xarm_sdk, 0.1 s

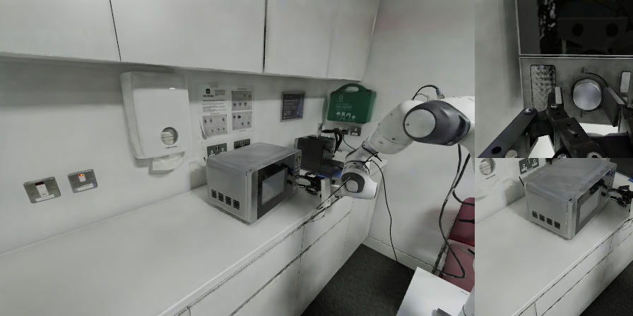R 680 -210 81, 97 20 -15, 15 1 99, 45. Camera 136 648 534, 75 -59 -31, -62 -78 -1
arm.set_servo_cartesian([679.8, -210.0, 81.4, 98.8, -1.3, 101.7])
arm.set_gripper_position(433)

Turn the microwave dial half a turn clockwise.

arm.set_servo_cartesian([682.7, -208.6, 86.3, 97.1, 0.0, 101.7])
arm.set_gripper_position(424)
